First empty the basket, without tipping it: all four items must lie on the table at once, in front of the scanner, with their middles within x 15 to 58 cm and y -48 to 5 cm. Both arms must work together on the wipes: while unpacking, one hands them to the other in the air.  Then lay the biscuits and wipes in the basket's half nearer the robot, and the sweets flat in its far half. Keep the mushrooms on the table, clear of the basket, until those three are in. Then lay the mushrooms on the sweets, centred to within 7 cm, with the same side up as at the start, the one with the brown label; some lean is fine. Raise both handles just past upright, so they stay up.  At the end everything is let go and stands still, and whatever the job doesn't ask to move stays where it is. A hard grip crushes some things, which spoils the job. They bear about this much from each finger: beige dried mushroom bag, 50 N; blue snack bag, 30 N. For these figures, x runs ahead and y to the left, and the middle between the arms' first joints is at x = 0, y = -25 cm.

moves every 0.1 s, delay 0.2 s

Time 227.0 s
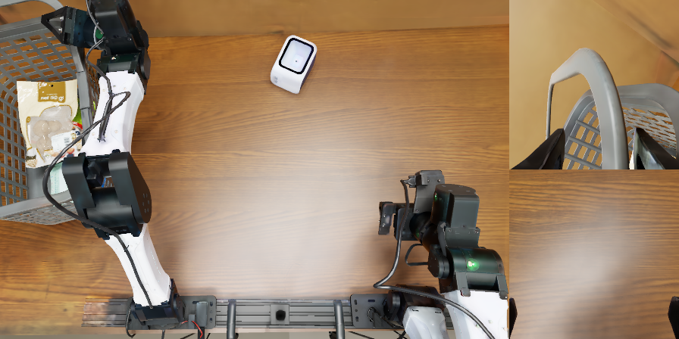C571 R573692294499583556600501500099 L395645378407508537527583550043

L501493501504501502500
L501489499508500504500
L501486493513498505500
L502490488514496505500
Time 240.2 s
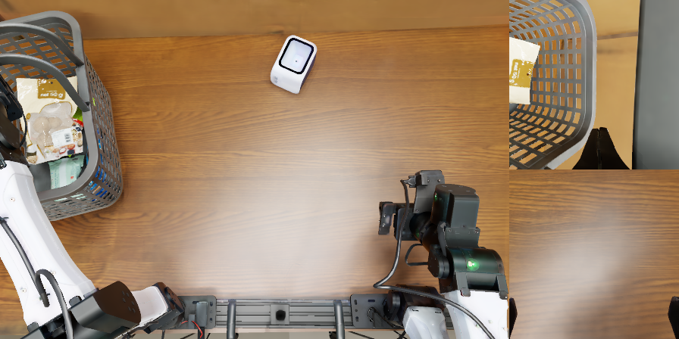C571 R573692294499583556600501500099 L384626334447545572487412545000

L530509460497500499540
L533517463496500498540
L527522472495500497540
L518523478495499497529
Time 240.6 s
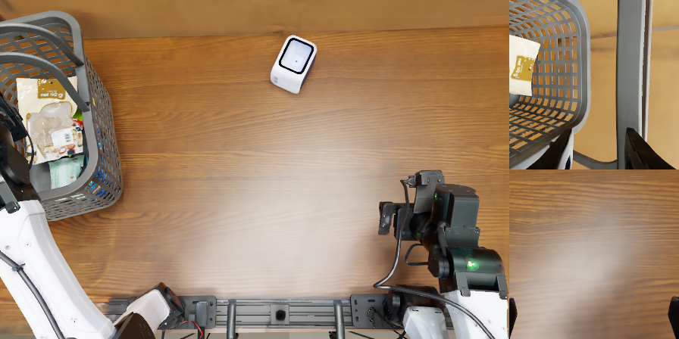C571 R573692294499583556600501500099 L393621323447541574490410542042

L508522488495498497515
L503522494495498497500
L499521498495499497500
L499521498495499498500
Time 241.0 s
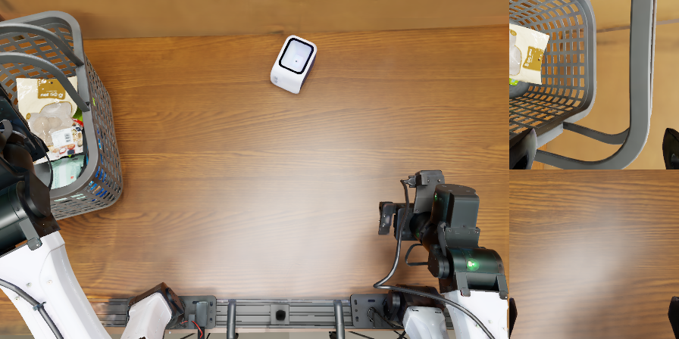C571 R573692294499583556600501500099 L399621316447540575490410542079

L499519498495499498500
L499518498495499498500
L499513498496500499500
L500509499
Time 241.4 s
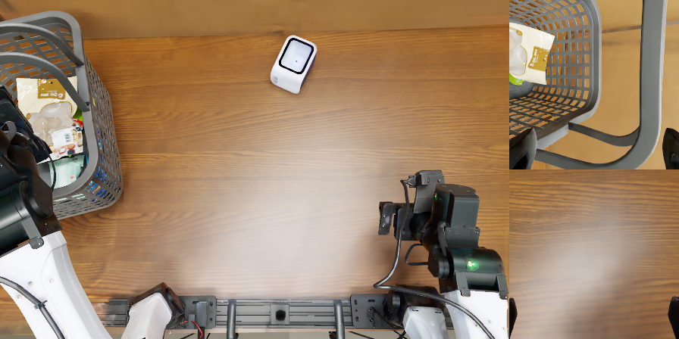C571 R573692294499583556600501500099 L399624316447542573488411543079

L500506499
L500502499
hold
hold
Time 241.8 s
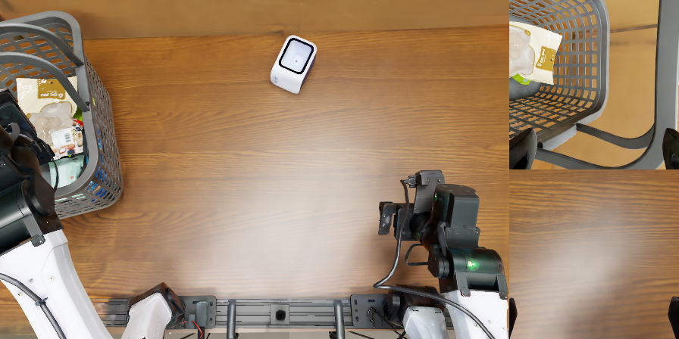C571 R573692294499583556600501500099 L399626316447545572487412545079

hold
hold
hold
hold
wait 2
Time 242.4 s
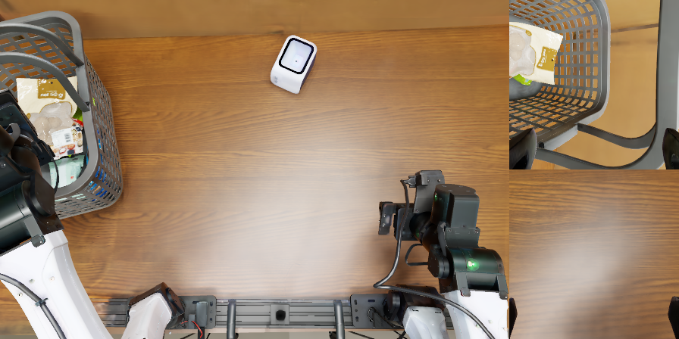C571 R573692294499583556600501500099 L399626316447545572488412546079

hold
hold
hold
hold
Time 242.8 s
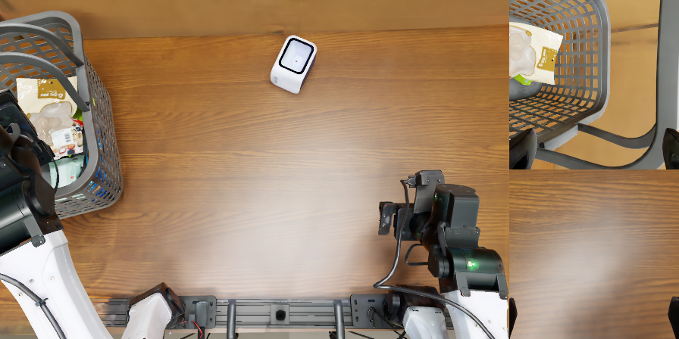C571 R573692294499583556600501500099 L399626316447545572488412546079

hold
hold
hold
hold
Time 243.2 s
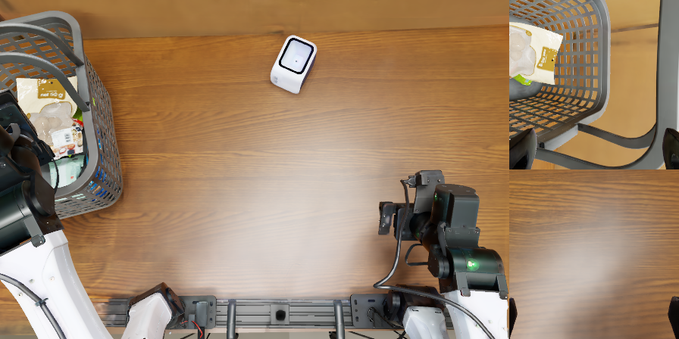C571 R573692294499583556600501500099 L399626316447545572488412546079

done
